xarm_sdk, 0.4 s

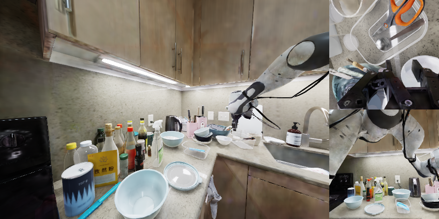R 605 -453 159, 15 -36 -92, -25 89 -39, 40. Camera 176 480 391, 89 -46 -7, -46 -89 0
arm.set_servo_cartesian([604.8, -452.8, 158.8, -157.0, 2.3, -163.4])
arm.set_gripper_position(391)

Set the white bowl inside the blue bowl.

arm.set_servo_cartesian([588.1, -347.3, 126.1, -153.0, 0.0, -128.4])
arm.set_gripper_position(390)
